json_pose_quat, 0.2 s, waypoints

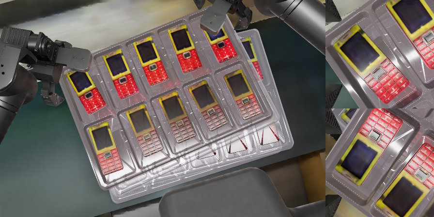R 528 -226 54, 2 -2 -100, 74 67 0, 108. L 472 232 52, -2 -3 -100, -89 46 0, 108. Camera 157 47 1007, 17 -5 -98, -28 -96 0
{"right": {"position": [0.528, -0.226, 0.054], "rotation": [0.012, 0.405, 0.914, -0.006], "gripper": 0.108}, "left": {"position": [0.472, 0.232, 0.052], "rotation": [0.016, 0.520, -0.854, 0.009], "gripper": 0.108}}

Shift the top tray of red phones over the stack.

{"right": {"position": [0.523, -0.228, 0.054], "rotation": [0.000, 0.402, 0.916, 0.002]}, "left": {"position": [0.462, 0.220, 0.056], "rotation": [0.017, 0.519, -0.854, 0.011]}}
